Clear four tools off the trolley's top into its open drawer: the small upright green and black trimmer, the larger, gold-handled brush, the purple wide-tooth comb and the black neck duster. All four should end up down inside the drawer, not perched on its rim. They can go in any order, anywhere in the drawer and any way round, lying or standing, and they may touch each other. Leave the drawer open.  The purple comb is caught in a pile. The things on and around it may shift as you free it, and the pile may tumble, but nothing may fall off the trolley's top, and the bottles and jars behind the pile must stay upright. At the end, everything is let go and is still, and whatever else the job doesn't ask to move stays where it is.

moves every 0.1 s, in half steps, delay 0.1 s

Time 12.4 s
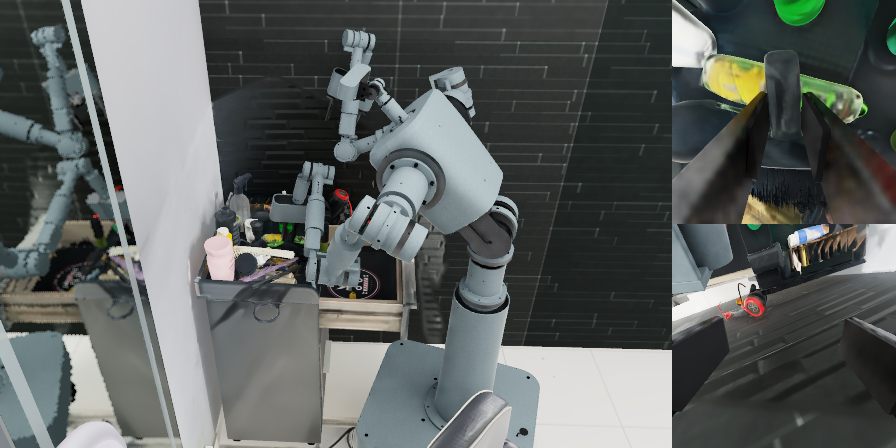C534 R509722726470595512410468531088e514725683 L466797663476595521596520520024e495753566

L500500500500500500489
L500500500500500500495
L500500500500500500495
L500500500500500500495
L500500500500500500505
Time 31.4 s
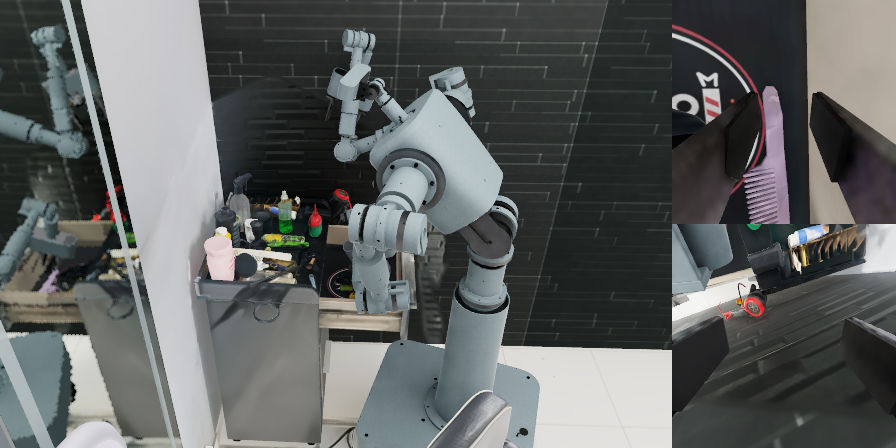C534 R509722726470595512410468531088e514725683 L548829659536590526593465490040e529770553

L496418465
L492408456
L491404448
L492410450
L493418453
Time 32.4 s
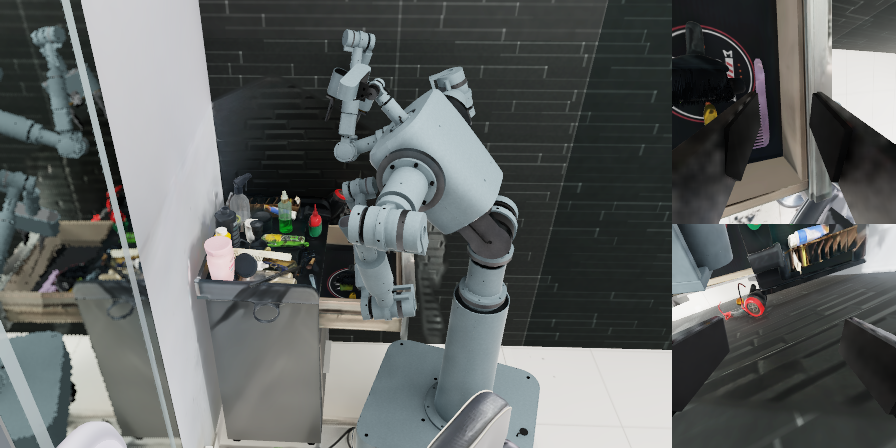C534 R509722726470595512410468531088e514725683 L545796642536589526593465490040e532772550

hold
hold
hold
hold
hold
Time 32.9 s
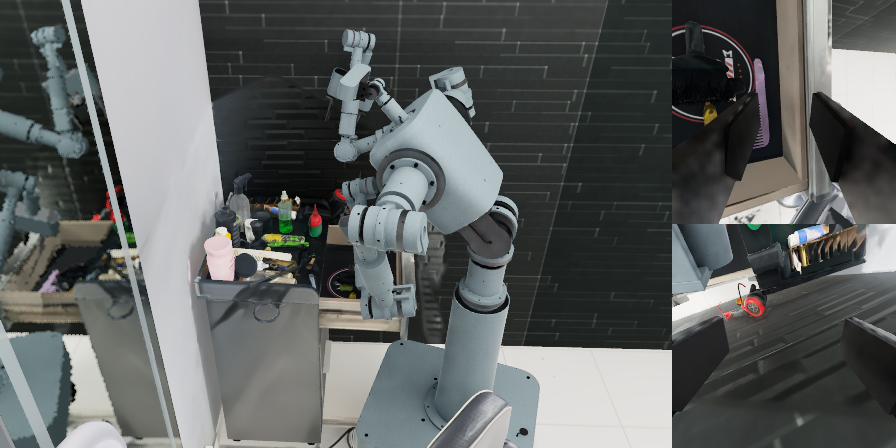C534 R509722726470595512410468531088e514725683 L545796642536589526593465490040e532772550

hold
hold
hold
hold
hold
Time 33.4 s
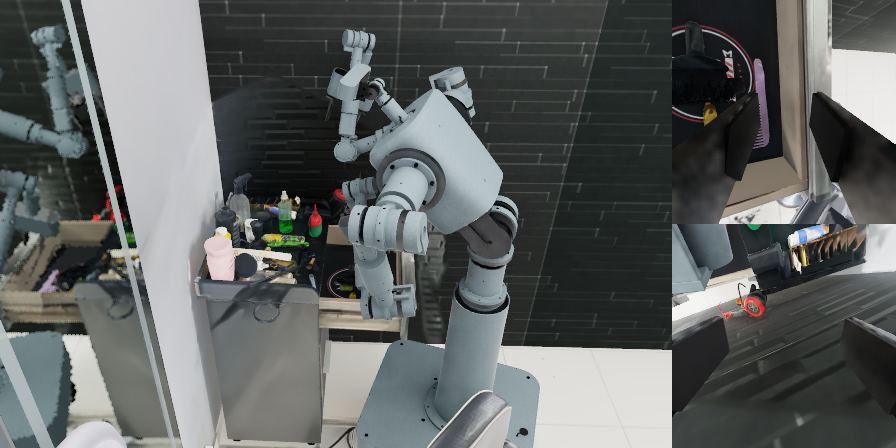C534 R509722726470595512410468531088e514725683 L545796642536589526593465490040e532772550

hold
hold
hold
hold
hold
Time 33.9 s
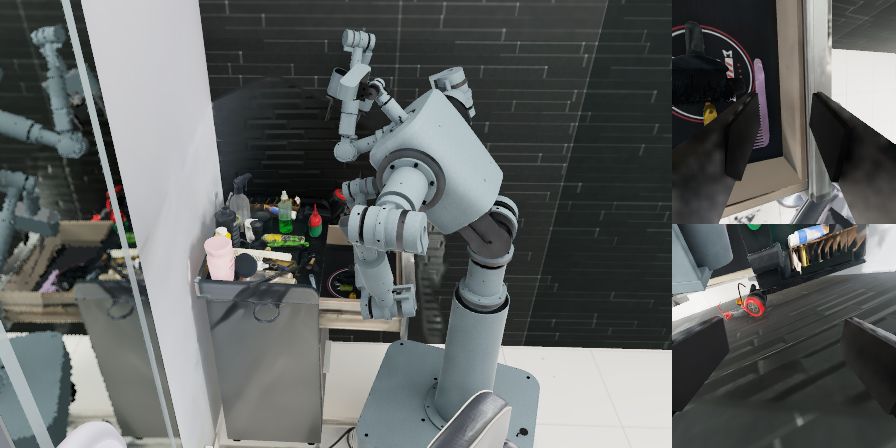C534 R509722726470595512410468531088e514725683 L545796642536589526593465490040e532772550

done
